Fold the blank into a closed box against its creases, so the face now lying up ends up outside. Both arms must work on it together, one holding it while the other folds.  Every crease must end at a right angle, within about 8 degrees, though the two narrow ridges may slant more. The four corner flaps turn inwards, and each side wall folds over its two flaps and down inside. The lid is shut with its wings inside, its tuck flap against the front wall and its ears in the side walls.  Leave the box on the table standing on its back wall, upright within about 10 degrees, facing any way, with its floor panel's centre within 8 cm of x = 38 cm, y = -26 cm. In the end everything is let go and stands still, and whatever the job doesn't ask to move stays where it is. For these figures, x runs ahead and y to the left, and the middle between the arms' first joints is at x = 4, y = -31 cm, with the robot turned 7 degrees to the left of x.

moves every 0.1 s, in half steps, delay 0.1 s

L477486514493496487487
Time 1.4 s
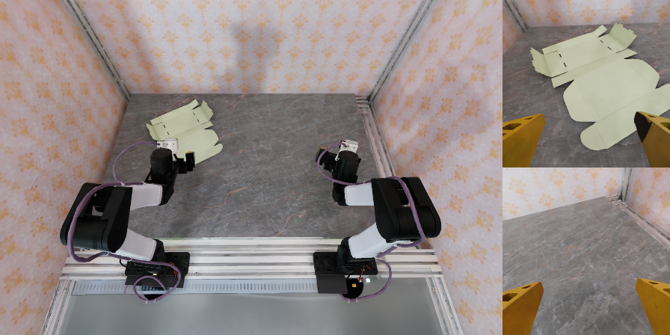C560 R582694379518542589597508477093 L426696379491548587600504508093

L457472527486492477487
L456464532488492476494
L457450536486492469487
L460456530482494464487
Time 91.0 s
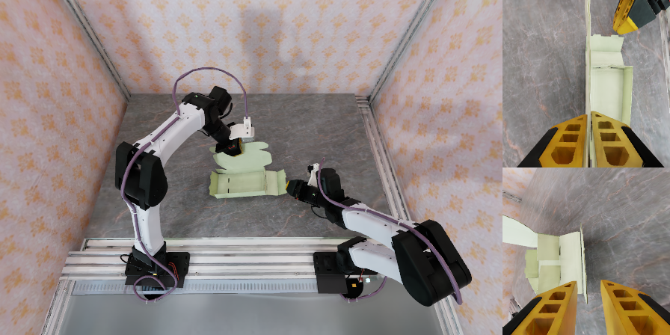C560 R536703345443562554575567503022 L492677367554584492501490401001

R473492521505498514500
R474488522505500511500
R474490522505500509500
R474496519503500509500
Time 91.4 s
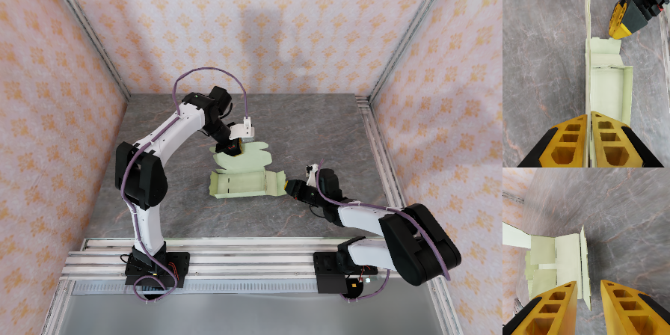C560 R533704347440559554572569504022 L492677367554584492501490401001

R476498521501502507500
R477494525504502507500
R475492526504502507500
R480490528506504506500
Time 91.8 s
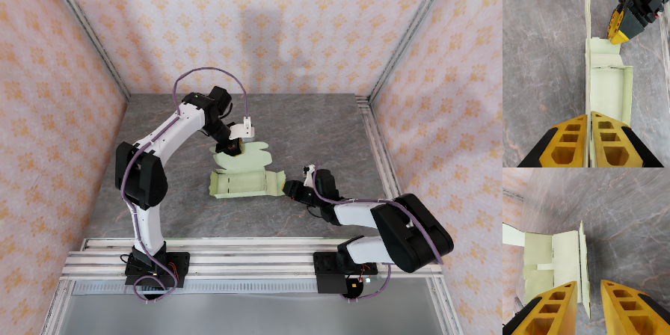C560 R532706347439560553572569504022 L492677367554584492501490401001

R481484526506504506500
R484482527506504506500
R488482525504504504500
R490484524504504504500
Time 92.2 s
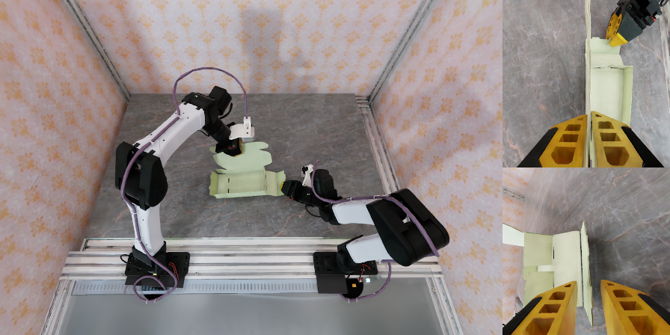C560 R531706348439558553571570505022 L492677367554584492501490401001

R490488521503504503478
R490488521503504503478
R491490517503504503493
R497494511
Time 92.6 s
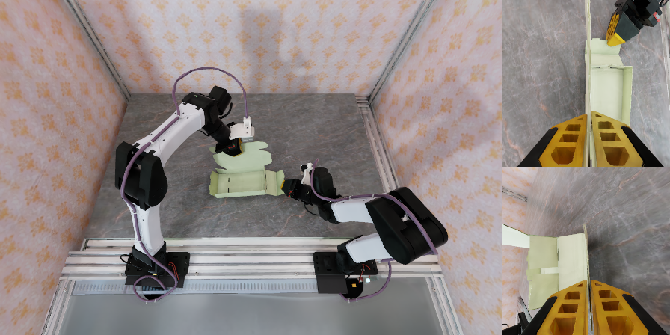C560 R529706349438558553570571505001 L491677368554584492501490401001

R498492510
R500492511
R501492510
R500494508
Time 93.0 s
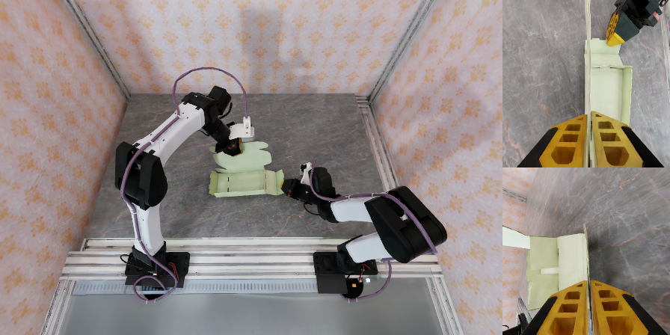C560 R529705350438558553570571505001 L491677368554584492500490400001

R500496506
R501496504
R501496504
R500496503
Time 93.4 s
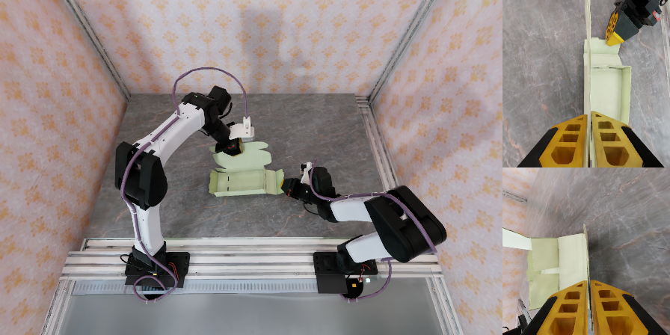C560 R529705350438557554570571505001 L491677368554584492500491400001

R500496503
R500496503
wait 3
R506502497496502496499 L514514512490502510499
R511506492489502491499 L526528522480502519499
R510502490489502477499 L528534523480502525499
R503496483489500466499 L524544505482500528499
R492490477490498457499 L514536492487498527499
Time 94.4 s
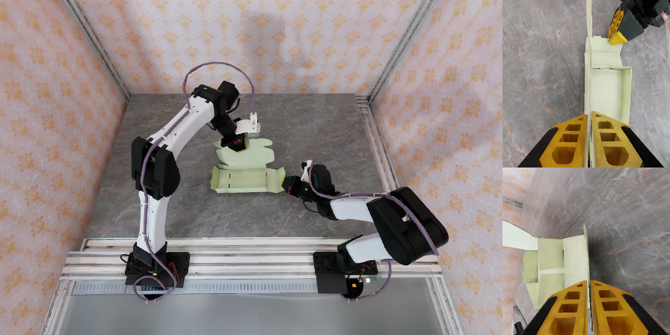C560 R530703353443560556573568502001 L495679372548587488499487401001

R495504472488498447499 L510526487490498527499
R504518466483500439499 L507526487490500521499
R513526465482502432499 L502526484490502518499
R516524465482504429499 L492524483491502517499
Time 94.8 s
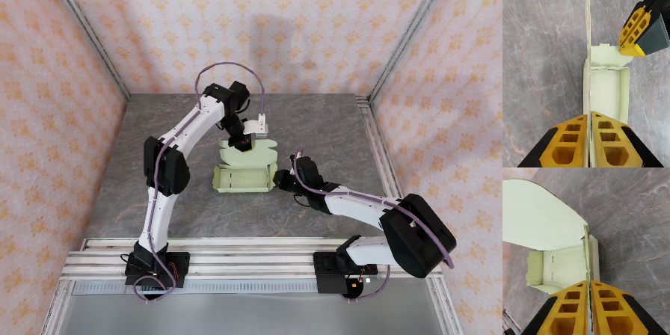C560 R522695354452566557583556505001 L499680373542590488502485401001

R515524469486504428499 L488524487491504517499
R513528473486504430499 L486526488493504515499
R515524475489504436499 L489526491494504514499
R516522476488504445499 L490526493493504513499
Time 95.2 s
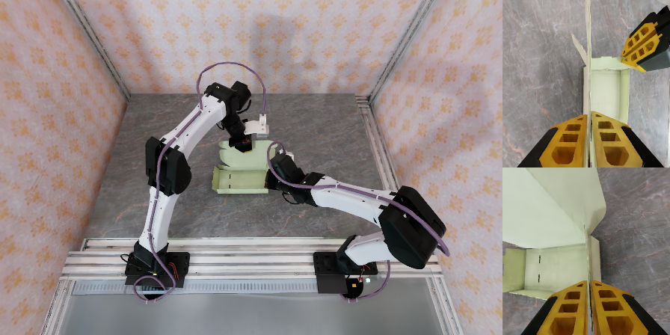C560 R517694352471578556594533503001 L498680372540591486503484401001

R526520478491504459499 L494524494496504510499
R524516482492502466499 L497518497497504508499
R520510486495502469499 L496512498500504506499
R512508489495502466499 L493510501
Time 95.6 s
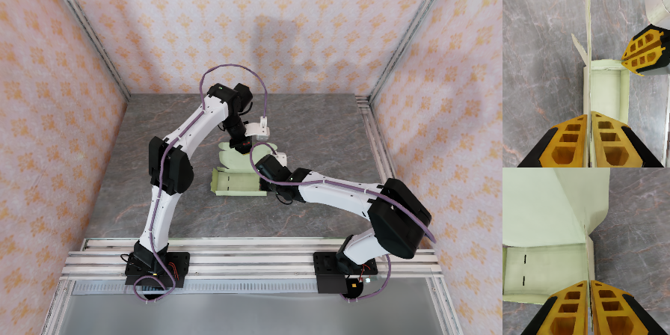C560 R516695351484583554598518502001 L498682371537591484503481402001

R509508489495502466499 L493510501
R509506489496500467499 L494510500
R512506489496500473499 L494510500
R513506488496498479499 L494510500
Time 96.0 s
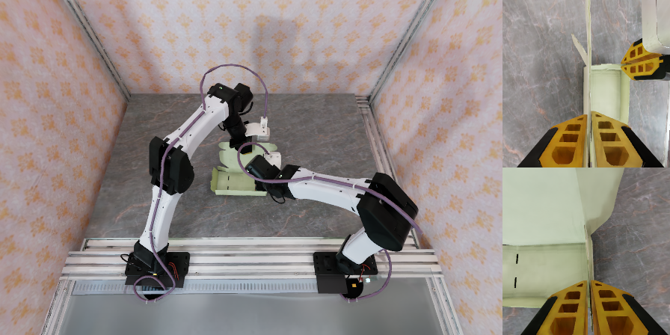C560 R514695351494584554600506500001 L498681371537591484501482402001

R514504489496498484499 L494510500
R514504489496498487499 L494510500
R514506489496498487499 L494510500
R514506489496498487499 L494508500
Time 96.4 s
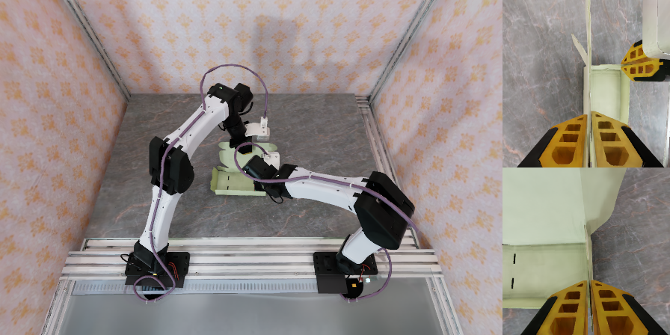C560 R514695351496584554600505500001 L498681371537591484501482402001

R514506489496498487499 L494510500
R513506490496498490499 L494508500
R512506489495498491499 L494508500
R510508490496498493499 L494508500
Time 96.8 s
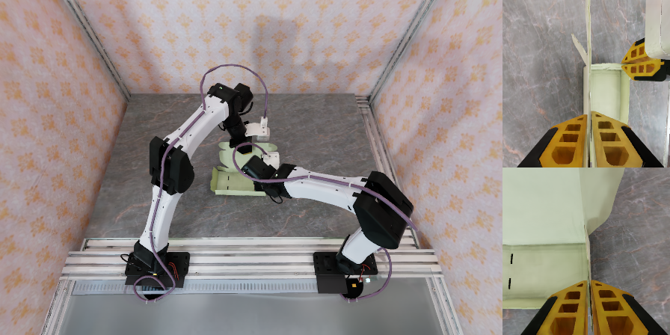C560 R515695351498584554600502500001 L498682371537591483501482402001

R510508490496498493499 L496508501
R509508492496498496499 L496508501
R507508493 L496508501
R507508493 L496508501
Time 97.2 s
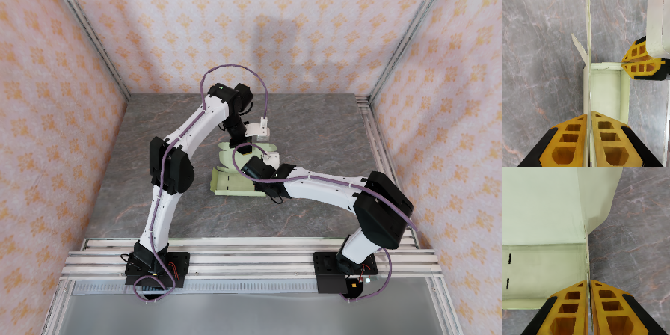C560 R515695350499584554600501500001 L498682370537591483501481402001

R506506494 L496508501
R504506496 L496508501
R504506496 L496508501
R504506496 L496508501
R504506496 L496508501
R504506496 L496508501
R504506496 L496508501
R504506496 L496508501
R504506496 L496508501
R504504496 L496508501
R504506496 L496508501
R504504496 L496508501
R504504496 L496508501
R504504496 L496508501
R503504494 L496504504
R502502493 L497502506
R503502494 L497502506
R503502494 L496502504
R503502494 L496502504
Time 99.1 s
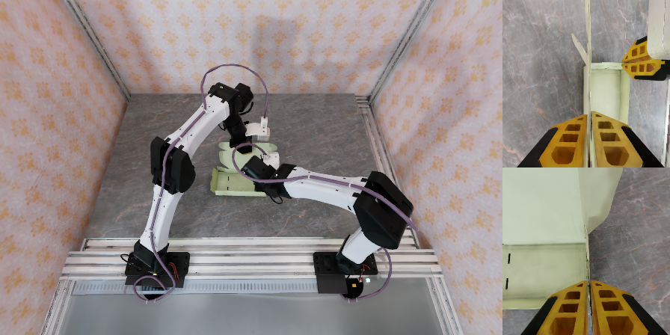C560 R515695350499584554600501501001 L498682371536591482501481402001

R503502494 L496502504
R503502494 L496502504
R503502494 L496502504
R503502494 L496502504
R503502494 L496502504
R503502494 L496502504
R502502496 L496502504
L497502506
L497502506
R500496497 L497496506
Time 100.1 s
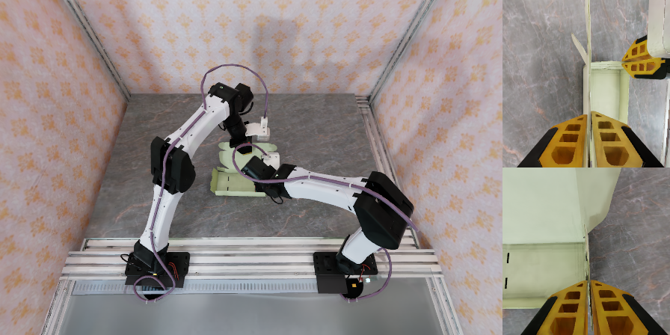C560 R515695350499584554600501501001 L498682370536591482501480402001

R501492499 L496490504
R501492499 L496492504
R500492500 L497492506
R494492503 L498492507
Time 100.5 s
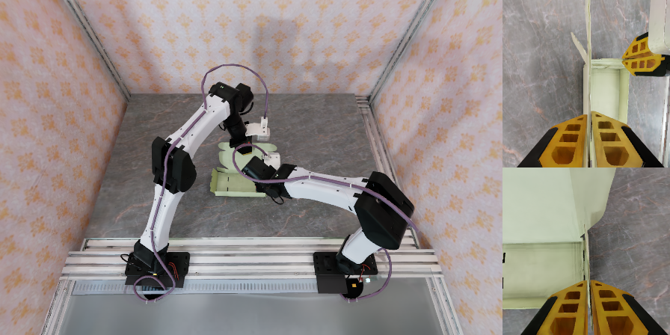C560 R516695349500585553600499501001 L498682370535592481502479402001

R494492503 L498492507
R493492504 L498492507
R493492504 L498490507
R493492504 L498494507
R493494504 L500496506
R493494504 L500496506
R493494504 L501496504
R493494504 L501496504
R493494504 L501496504
R493494504 L500496506
R493494504 L500496506
R493494504 L501496504
R493494504 L501496504
R496494504 L501496504
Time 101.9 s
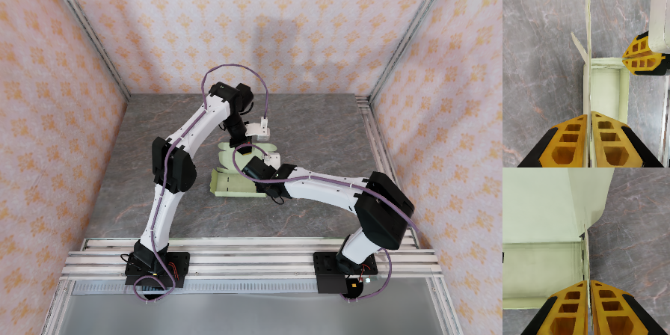C560 R516695349500585552600500501001 L498682370535592481502479402001

R496496504 L501496504
R497496503 L501496504
R497496503 L501496504
R497496503 L501496504
R497496503 L501496504
R498496504 L500496506
R498496504 L501496507
R498498504 L503496506
R498498504 L503496506
R498498504 L503496506
R498498504 L500496506
R498498504 L501496504
L500496503
L501496504
L501494507
L501494510
L501494513
L504494513
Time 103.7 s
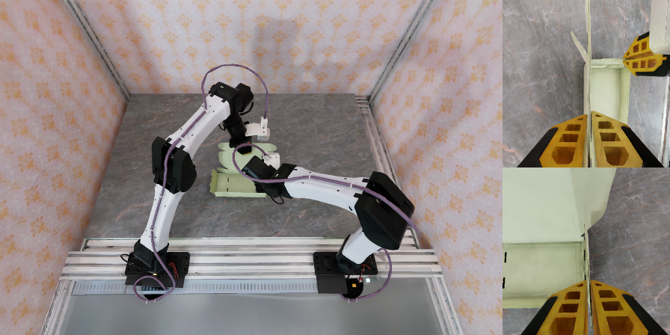C560 R516695349499585552600500501001 L497682371534592482502480402001

L504496507
L506496503
L506496500
L506496500
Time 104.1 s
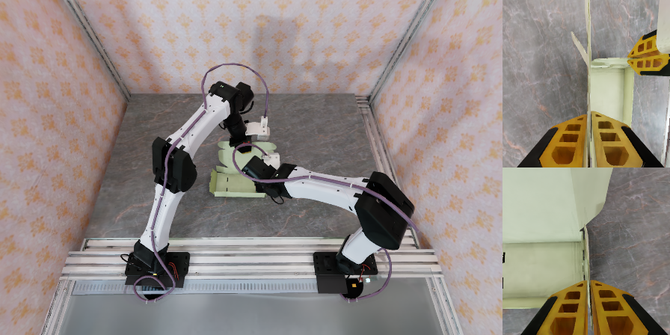C560 R516695349499586552600500501001 L497682372534593483502482402001

L506496500
L503496500
L503496497
L500496494
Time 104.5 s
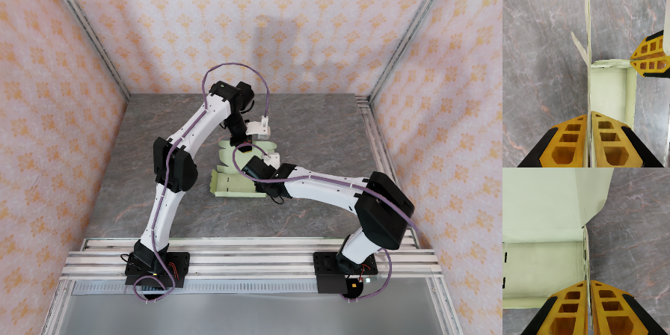C560 R516695349499585552600500501001 L498682373534593484502482402001

L500496494
L500496494
L500496494
L502496493
L503496494
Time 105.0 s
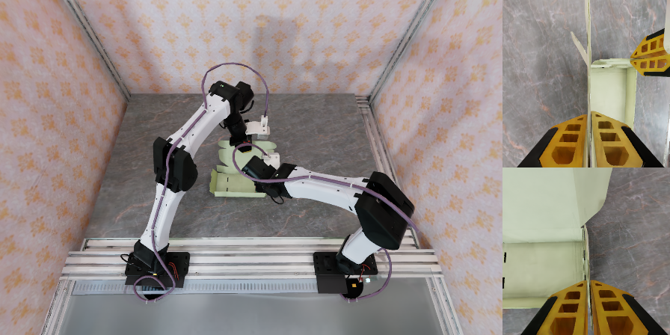C560 R516695349499585552600500501001 L498682373534592484502482402001

L503496494
L503496494
L503496494
L503496494
L503496494
L503496494
L502496496
L502496496
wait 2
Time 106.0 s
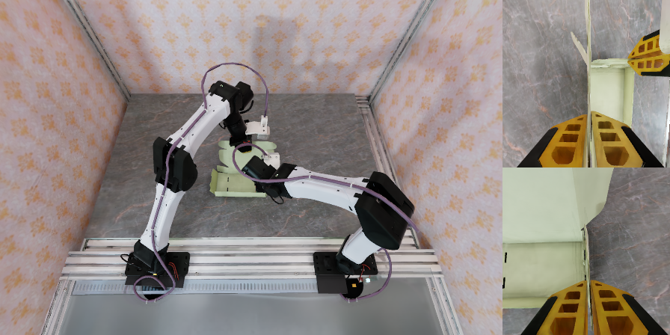C560 R516695349500585552600500501001 L498682372535592483501481402001

hold
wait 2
R500500500500500500514
R499500499500500500513
R500500500500500500510
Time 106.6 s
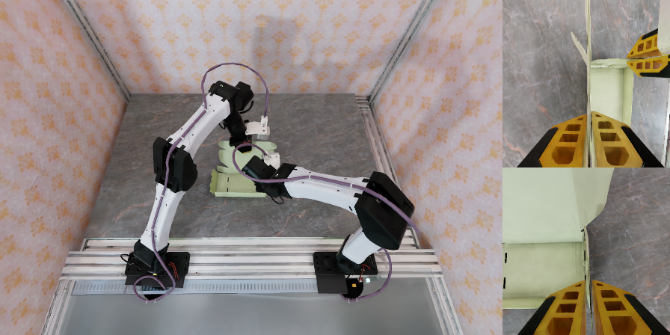C560 R516694349500585552600500501008 L498681372535592482501480402001

L501498504
L501498507
L501498507
R499500499500500500514 L501498507
R499500499500500500514 L501502504
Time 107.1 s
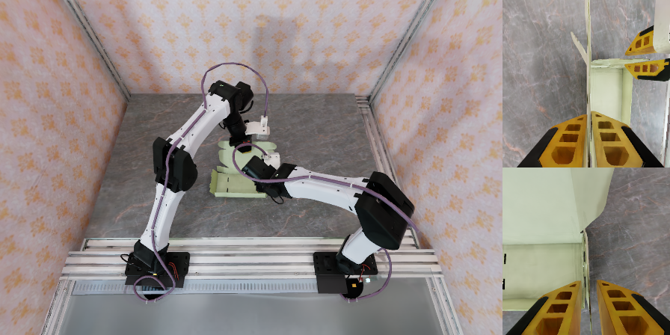C560 R516694349500585552600500501019 L498681372535592482501480402001

R499500499500500500508 L501502504
L500502503
L500502503
L500502503
R490502496498500513500 L501502504
R480504491497500525500 L498502504
R471506487496500537500 L500502503
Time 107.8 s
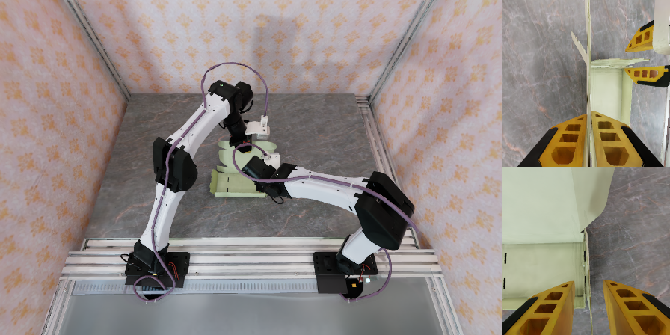C560 R515694350499585553600501501027 L498681372535592482501480402001

R466510482493500545500 L500502503
R459514484492500538500
R451514489494500528500
R451516492494500520500
